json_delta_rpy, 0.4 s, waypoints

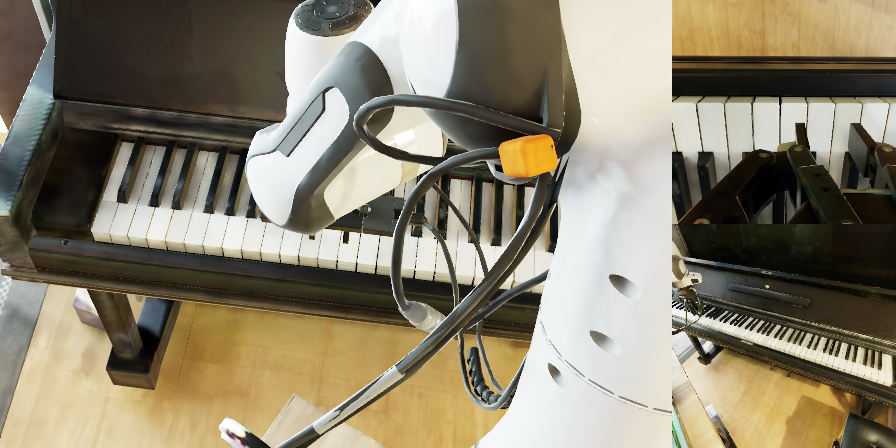R 315 371 44, -1 -1 -100, -42 91 0, 36. Camera -176 60 949, 46 29 -84, 54 -84 1

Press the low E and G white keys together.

{"arm": {"position": {"x": 6.3, "y": 5.6, "z": -5.2}, "rotation": {"roll": 0.1, "pitch": -0.7, "yaw": -0.4}, "grip": 0.42}}
